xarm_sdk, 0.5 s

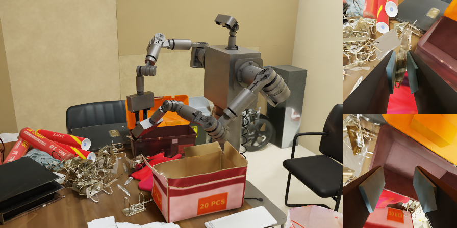R 452 -164 207, -1 1 -100, -94 -34 0, 42. L 526 10 184, 39 -55 -74, -81 -58 0, 15. Camera 942 1680 934, -32 -88 -34, -94 34 0
right.set_servo_cartesian([452.2, -163.5, 206.8, 179.9, 0.6, -70.3])
right.set_gripper_position(436)
left.set_servo_cartesian([526.3, 9.9, 183.9, -179.9, -42.7, -54.6])
left.set_gripper_position(160)

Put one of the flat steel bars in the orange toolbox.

right.set_servo_cartesian([451.0, -165.9, 206.9, 179.6, 0.9, -70.5])
right.set_gripper_position(420)
left.set_servo_cartesian([467.6, -81.1, 171.9, -179.8, -42.6, -56.9])
left.set_gripper_position(0)
